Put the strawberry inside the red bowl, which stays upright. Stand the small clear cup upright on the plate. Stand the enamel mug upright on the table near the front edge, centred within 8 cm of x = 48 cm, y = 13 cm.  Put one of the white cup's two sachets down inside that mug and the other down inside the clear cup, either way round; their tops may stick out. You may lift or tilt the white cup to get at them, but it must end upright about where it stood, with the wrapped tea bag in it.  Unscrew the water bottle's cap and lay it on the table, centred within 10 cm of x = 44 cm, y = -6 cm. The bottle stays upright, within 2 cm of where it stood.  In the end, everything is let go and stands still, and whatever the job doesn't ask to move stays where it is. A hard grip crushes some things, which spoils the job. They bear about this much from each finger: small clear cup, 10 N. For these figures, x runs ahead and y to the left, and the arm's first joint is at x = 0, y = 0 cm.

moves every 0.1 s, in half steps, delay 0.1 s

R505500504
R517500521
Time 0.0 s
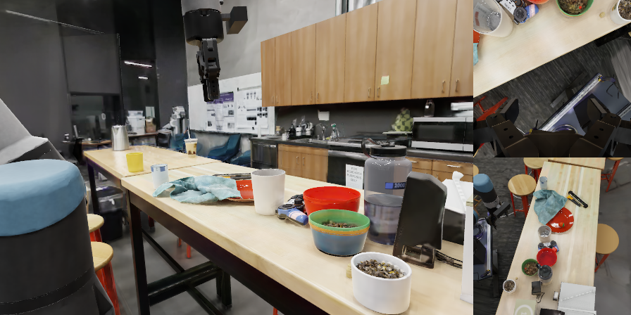C509 R484495397504600502520501402085

R535500544
R558504576499498502500
R578512610
R595526646499496502500
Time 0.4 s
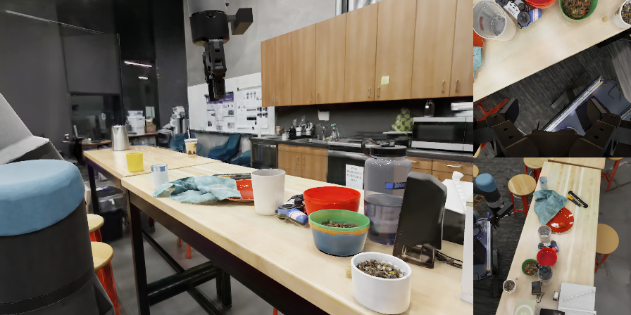C509 R489495404504600502520501402085

R606544679498496504500
R609568711
R606594738498494504500
R577582690
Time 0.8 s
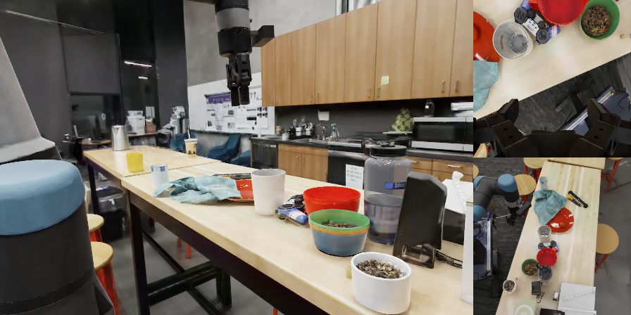C509 R502500425503600501522501402085

R567606703
R553630714498496504500
R538608670
R528634688
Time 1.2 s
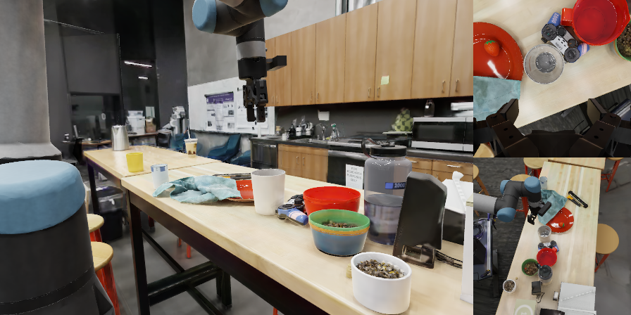C509 R511512450502600501523500403085

R514654693499496502500
R501676702
R494644660
R485646651499496502500
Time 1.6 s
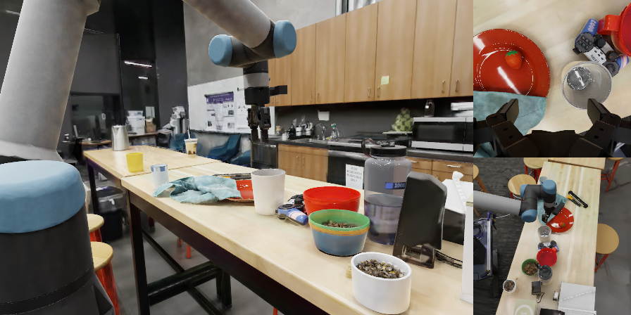C509 R513530473501600501525500403085

R478640633
R476630616
R477608590
R482574560
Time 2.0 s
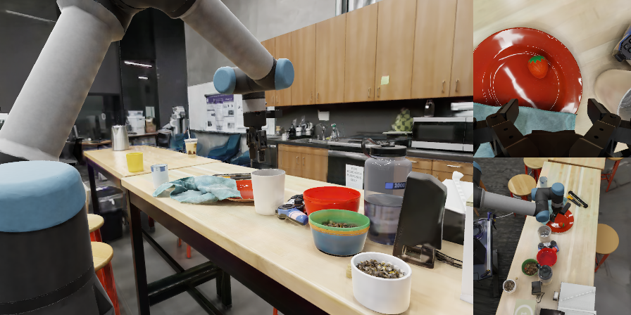C509 R511545488501600501526500403085

R488546536
R492526518
R496516509
R497510503
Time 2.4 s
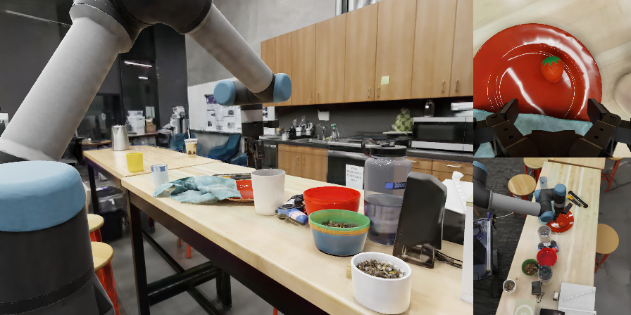C509 R509550493501600501526500403085

R497508501
R497506501
R498504499
hold
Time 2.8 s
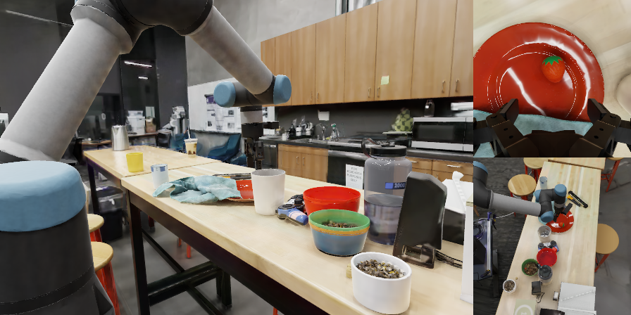C509 R509551493500600500526500403085

hold
hold
hold
R505498504495496491471
R511498509490490483471
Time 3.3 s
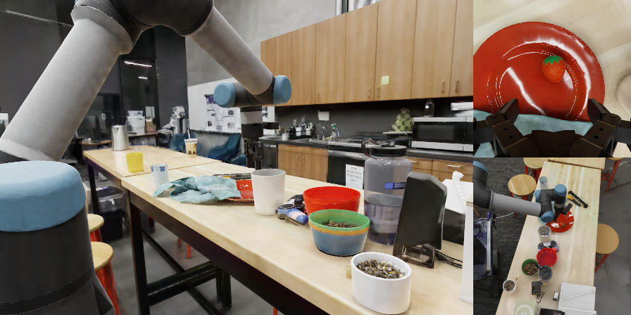C509 R509551493501600500526500403085

R516496514486486472471
R519496517484484467490
R522496519484482462487
R521494521484482462500
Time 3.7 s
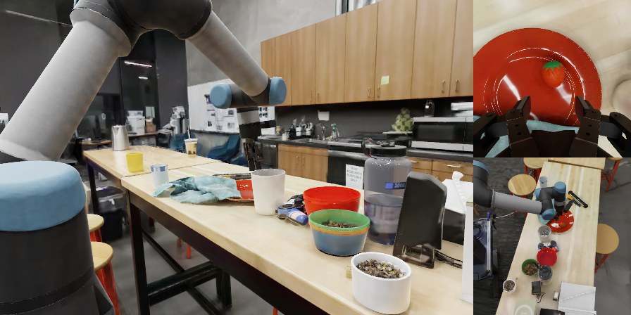C509 R511551494512599495531491405056

R521506516487486470500
R517518510492490479500
R516530503495494487500
R515538500498496495500
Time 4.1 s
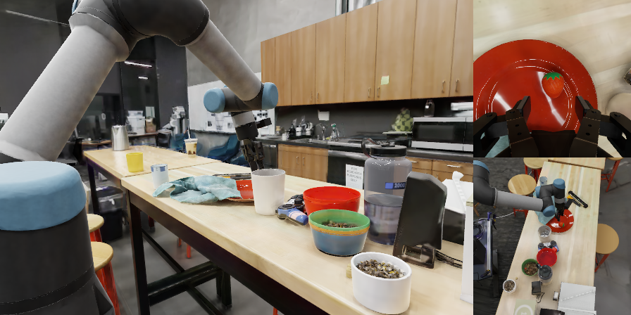C509 R513552496524597491535483408056

R514544498
R513546495
R513548495
R514548493
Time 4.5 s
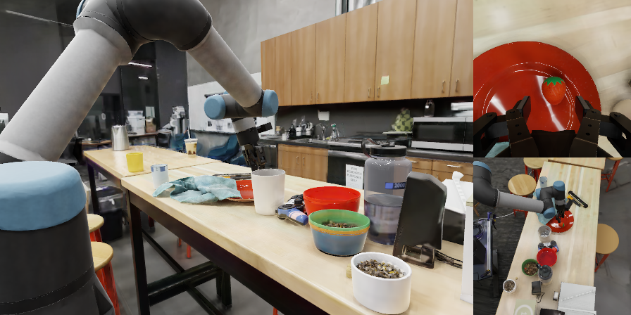C509 R515557496525596491535482408056

R514550493
R514550493
R514550493
R514548493
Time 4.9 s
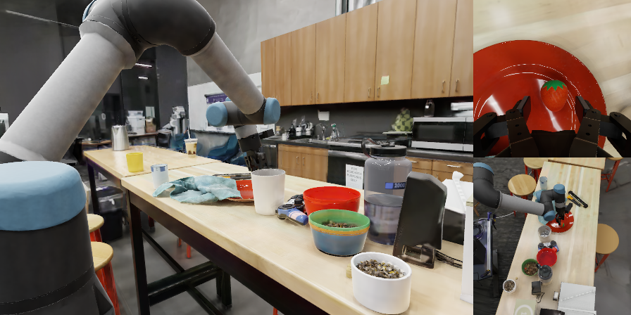C509 R516563496525596491535482408056

R512544492
R512538492
R510528493
R507520494
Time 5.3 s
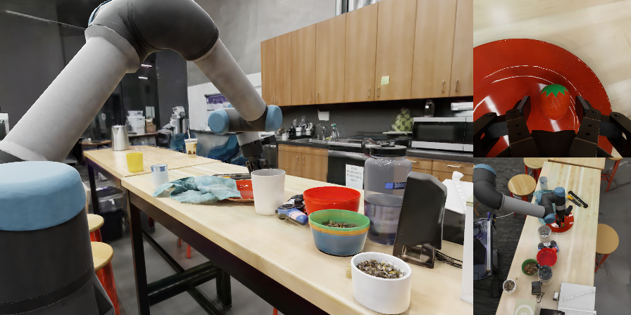C509 R517567495525596491535482408056

R504510495500500500460
R502504496498500499460
R501502498500500500460
hold
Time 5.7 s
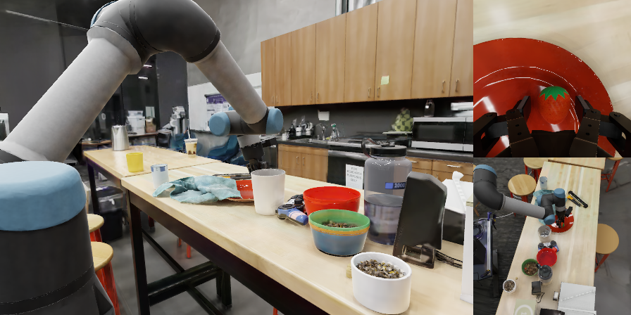C509 R518569495525596491535482408040

R500498500500500500460
R500498500500500500462
R499486497500500500462
R499474497500500500462
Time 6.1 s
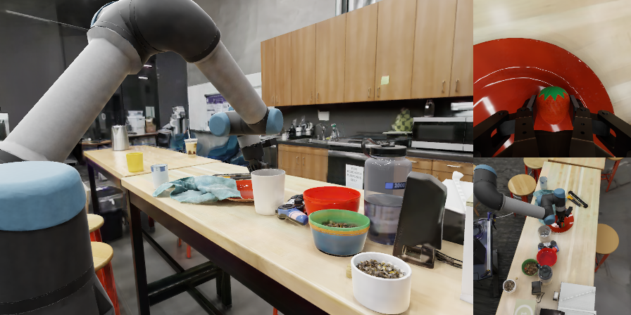C509 R518569495525596491535482408037

R498462499
R500452500
R502444501
R501442503
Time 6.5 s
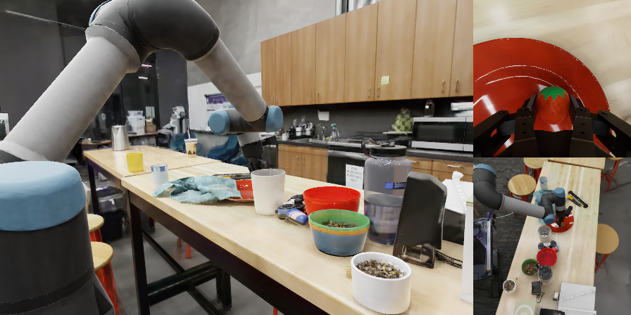C509 R517566494525596491535482408037

R503440503
R503438503
R503436503
R503436503
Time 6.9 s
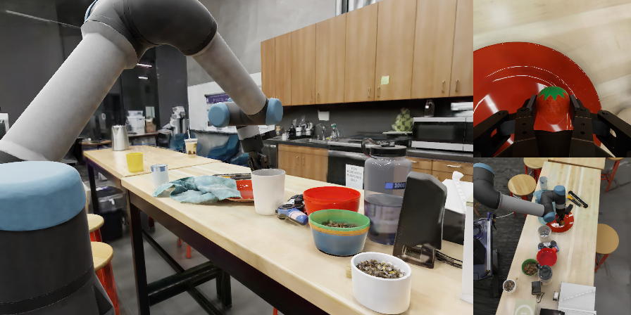C509 R517560494525596490535482408037

R503434503
R503438503
R503436503
R503436503
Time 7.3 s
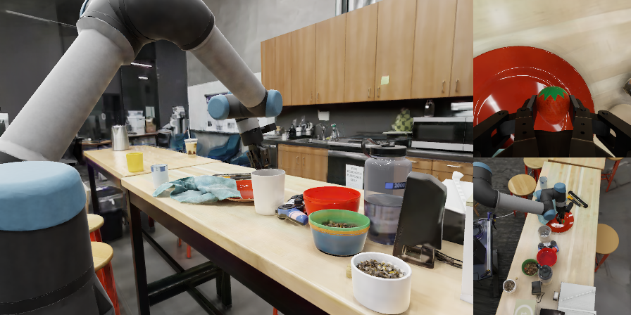C509 R517555494525596490535482408037

R503436503
R503434503
R503434503
R503436503
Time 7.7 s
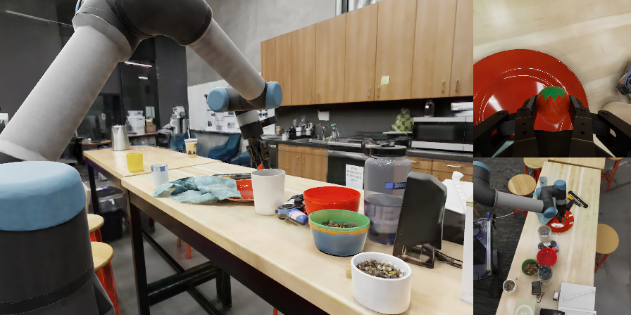C509 R518549494525596490535482408037

R501436503
R501436503
R501436503
R501436503
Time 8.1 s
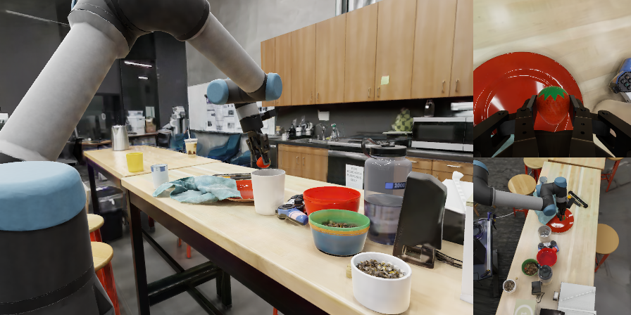C509 R518543494525596490535482408037

R501434503
R501436503
R501448503
R501460503
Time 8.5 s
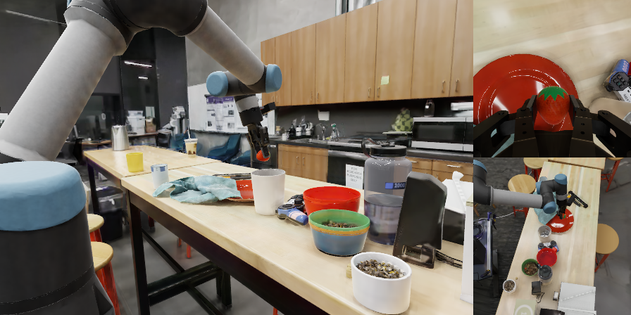C509 R518537494525596490535482408037

R501470503
R501478503
R501482503
R501488503
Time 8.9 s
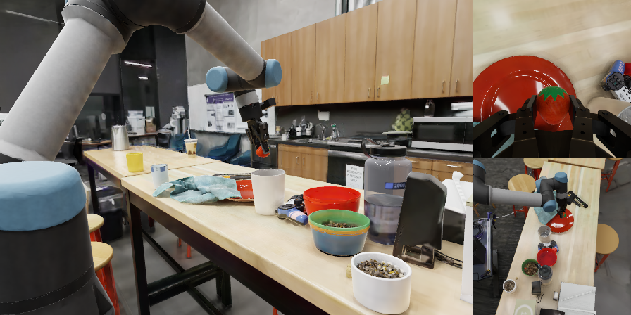C509 R518534494525596491535482408037

R501494503
R500500500
hold
R500506500
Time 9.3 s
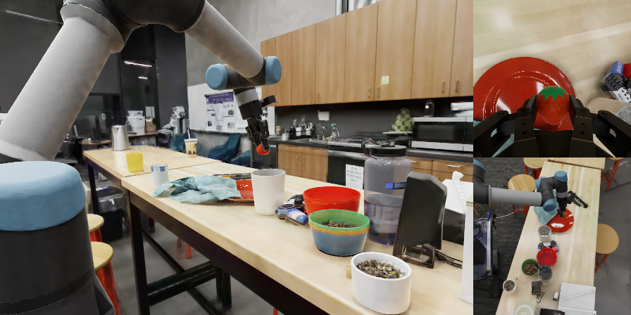C509 R518533495525596491535483408037

R500506500
R498506499
R498506499
R498506499
R498506499
R498504499
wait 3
R505502494
R521504479497496503490
R543506453495490506490
R569506424494482513490
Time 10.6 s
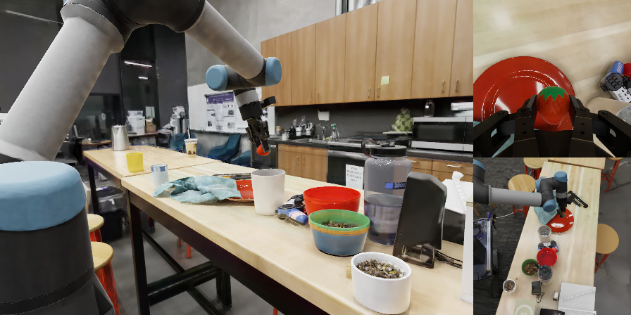C509 R519534493525596491536482409037

R595504391494476517490
R612504362495470520490
R622502336496464523490
R627504316497460525490
